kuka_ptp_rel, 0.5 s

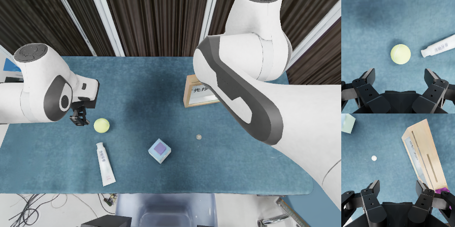R joints 4 7 6 -112 -3 119 -115, 577 -149 285, 2 -3 -100, 99 -14 2, 64. L joints -12 -2 21 -140 2 137 49, 472 326 183, 0 0 -100, -100 -8 0, 85. Camera 222 -7 835, 39 3 -92, 10 -99 1

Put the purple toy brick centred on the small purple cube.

R: PTP_REL {A1 -5.12, A2 11.70, A3 -0.99, A4 20.96, A5 -0.53, A6 -9.12, A7 -15.92}
R: GRIP(63.9)
L: GRIP(85.0)
